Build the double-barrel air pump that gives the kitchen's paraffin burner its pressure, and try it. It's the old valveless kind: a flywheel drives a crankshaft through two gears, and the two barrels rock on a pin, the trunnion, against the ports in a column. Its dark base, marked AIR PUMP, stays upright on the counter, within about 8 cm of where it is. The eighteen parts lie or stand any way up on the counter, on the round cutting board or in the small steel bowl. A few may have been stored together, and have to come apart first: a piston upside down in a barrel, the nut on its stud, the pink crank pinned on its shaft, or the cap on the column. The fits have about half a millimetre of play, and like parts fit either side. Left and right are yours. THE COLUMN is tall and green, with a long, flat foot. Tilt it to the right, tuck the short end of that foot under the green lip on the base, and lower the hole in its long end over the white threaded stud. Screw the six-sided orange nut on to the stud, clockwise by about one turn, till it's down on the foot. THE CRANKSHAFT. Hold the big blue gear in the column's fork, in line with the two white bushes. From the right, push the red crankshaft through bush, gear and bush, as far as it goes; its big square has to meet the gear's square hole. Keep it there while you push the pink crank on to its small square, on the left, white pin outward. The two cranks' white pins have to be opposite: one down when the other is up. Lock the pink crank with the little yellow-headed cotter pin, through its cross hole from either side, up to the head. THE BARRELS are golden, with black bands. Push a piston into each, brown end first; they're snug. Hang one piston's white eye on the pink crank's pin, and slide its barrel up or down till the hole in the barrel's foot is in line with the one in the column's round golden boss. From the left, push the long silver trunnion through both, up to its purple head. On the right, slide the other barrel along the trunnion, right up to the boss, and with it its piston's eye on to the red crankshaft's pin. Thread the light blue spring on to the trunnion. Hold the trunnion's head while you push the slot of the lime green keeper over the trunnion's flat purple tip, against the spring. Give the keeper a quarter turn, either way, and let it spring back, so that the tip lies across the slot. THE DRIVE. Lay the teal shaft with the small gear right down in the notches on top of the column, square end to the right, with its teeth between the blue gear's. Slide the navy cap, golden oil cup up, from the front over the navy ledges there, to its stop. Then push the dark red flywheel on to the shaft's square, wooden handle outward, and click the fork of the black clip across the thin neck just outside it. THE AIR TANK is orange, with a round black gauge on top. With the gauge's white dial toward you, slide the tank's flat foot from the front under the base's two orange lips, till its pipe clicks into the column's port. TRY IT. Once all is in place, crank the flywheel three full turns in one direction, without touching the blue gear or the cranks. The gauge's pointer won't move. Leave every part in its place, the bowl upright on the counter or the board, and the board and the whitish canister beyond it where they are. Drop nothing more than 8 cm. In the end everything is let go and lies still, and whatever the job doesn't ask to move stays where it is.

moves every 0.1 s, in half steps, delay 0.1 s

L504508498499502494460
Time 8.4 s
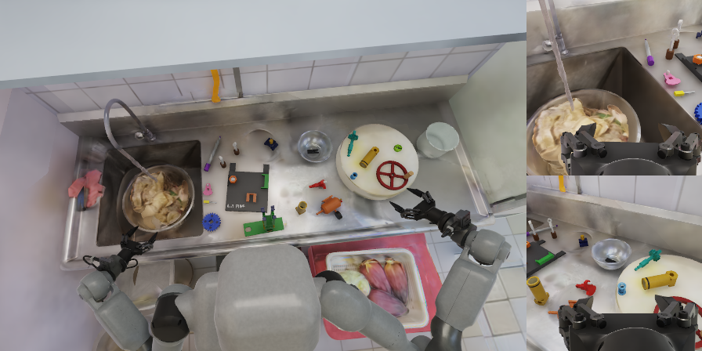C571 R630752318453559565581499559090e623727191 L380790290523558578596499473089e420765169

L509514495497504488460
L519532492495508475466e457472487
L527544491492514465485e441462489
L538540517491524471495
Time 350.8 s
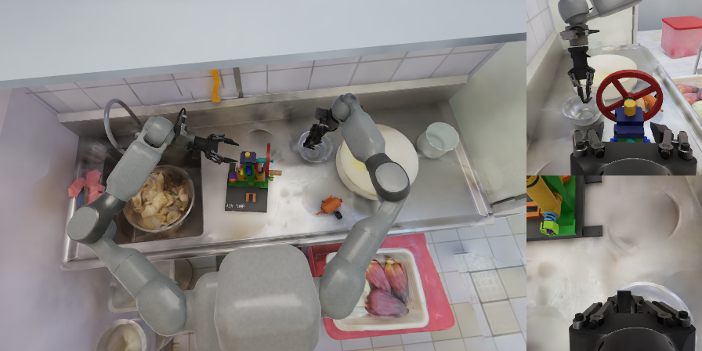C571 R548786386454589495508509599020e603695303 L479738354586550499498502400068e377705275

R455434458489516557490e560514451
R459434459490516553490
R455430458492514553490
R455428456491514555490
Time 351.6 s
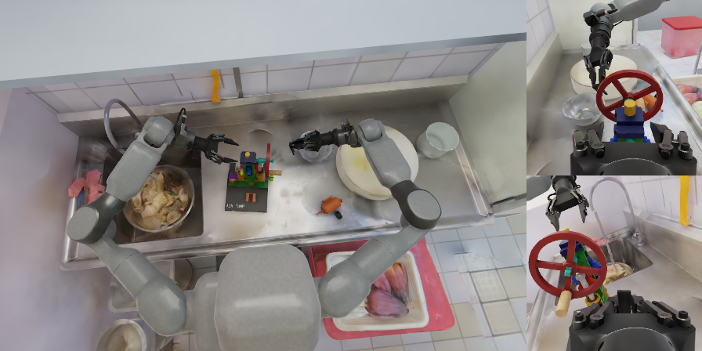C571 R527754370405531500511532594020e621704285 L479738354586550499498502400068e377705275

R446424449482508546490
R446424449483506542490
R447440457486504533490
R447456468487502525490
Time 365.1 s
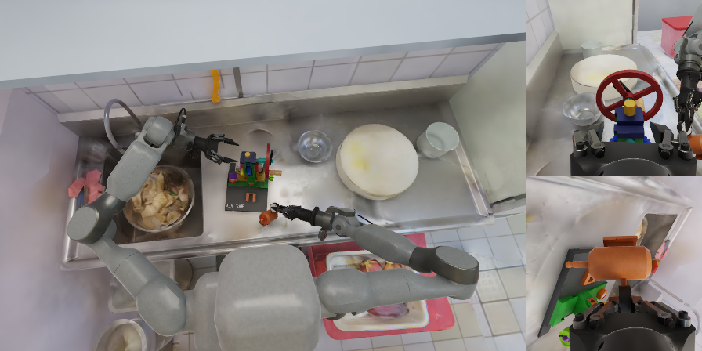C571 R508786313412539525453430446016e637704249 L479738354586550499498502400068e377705275

R432496510556448485490
R429498508556450485490
R428502510558452485490
R425506505556454485490
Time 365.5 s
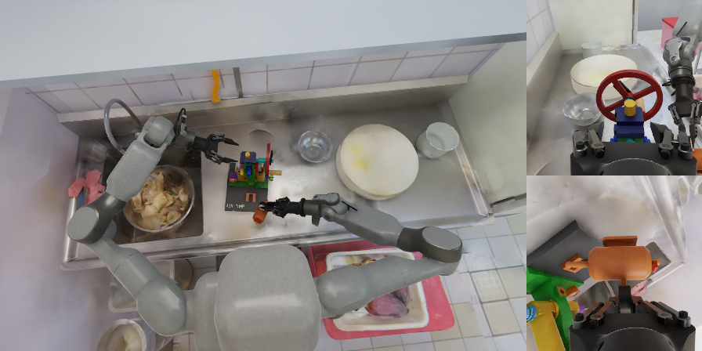C571 R496787314411544510472464411016e632709264 L479738354586550499498502400068e377705275

R423510503556456485490
R434516500546464487490
R446522500535474490490
R471532505517486496490
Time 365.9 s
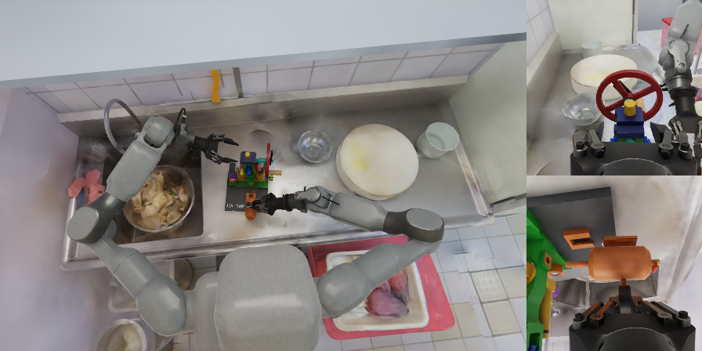C571 R484791315414551504494499400016e626712277 L479738354586550499498502400068e377705275

R487534507504494500490
R501528506
R500514498
hold
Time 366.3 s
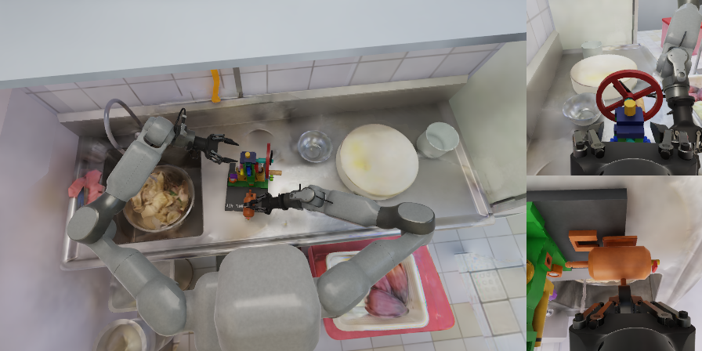C571 R483794316414551503496500400016e623713281 L479738354586550499498502400068e377705275

hold
hold
hold
hold
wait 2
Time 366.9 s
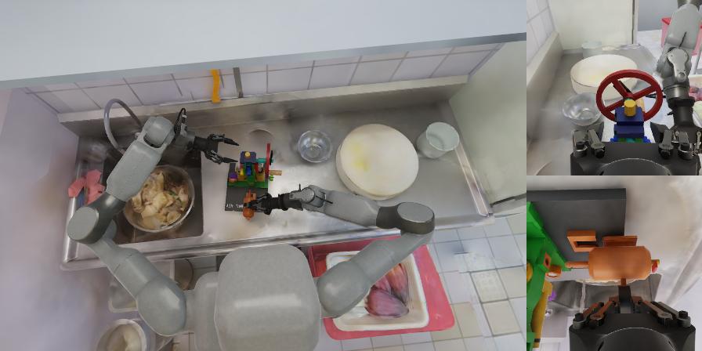C571 R482795316414551503497500400016e623713282 L479738354586550499498502400068e377705275

hold
R504504504
R505506507
R503506508
R501502510
R499500510
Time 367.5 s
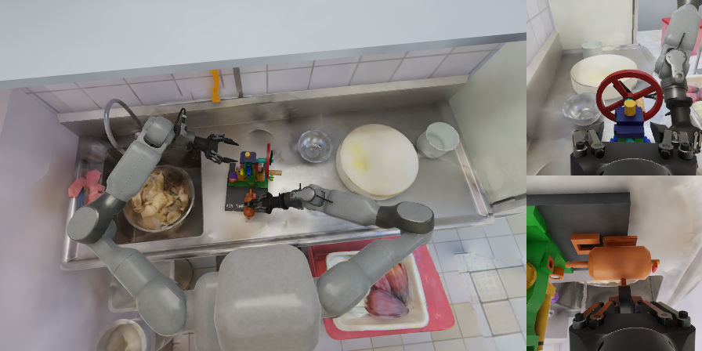C571 R483796317414551503497500400016e623714282 L479738354586550499498502400068e377705275

R501500512
R502500516
R502500516
R502500514
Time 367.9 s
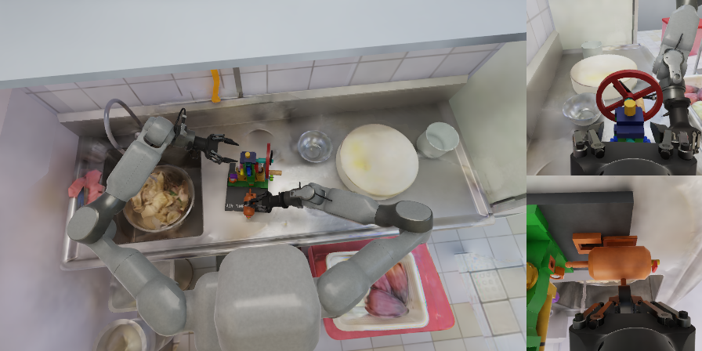C571 R483796319414550502497500400016e622714283 L479738354586550499498502400068e377705275

R503500510
R503500508
R503500508
R503500506
R503500506
R501500506
R502500504
